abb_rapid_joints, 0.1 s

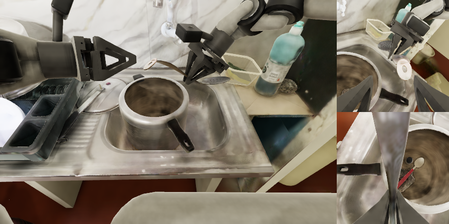R joints -89 49 -76 -104 42 9 -65, 429 9 163, -19 57 -80, 91 41 7, 8. L joints -86 111 -84 -137 96 13 -39, 366 148 254, 50 -83 -26, -72 -56 42, 52. Torso joints 519. Base. Camera 63 61 419, 69 0 -72, 0 -100 0
T_ROB_R: MoveAbsJ [-88.7,48.8,-75.6,-104.2,41.7,8.7,-65.1], vmax, fine, tool0;
T_ROB_R: g_MoveTo 7.7;
T_ROB_L: MoveAbsJ [-86.3,110.9,-84.0,-136.9,96.2,12.8,-39.4], vmax, fine, tool0;
T_ROB_L: g_MoveTo 52.4;
Set_torso [518.6];
Set_base [0.0,0.0,0.0];

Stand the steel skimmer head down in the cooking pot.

T_ROB_R: MoveAbsJ [-89.9,49.3,-75.8,-106.1,48.8,15.9,-61.3], vmax, fine, tool0;
T_ROB_R: g_MoveTo 0.0;
T_ROB_L: MoveAbsJ [-86.3,111.1,-84.6,-137.8,97.1,12.3,-39.0], vmax, fine, tool0;
T_ROB_L: g_MoveTo 53.8;
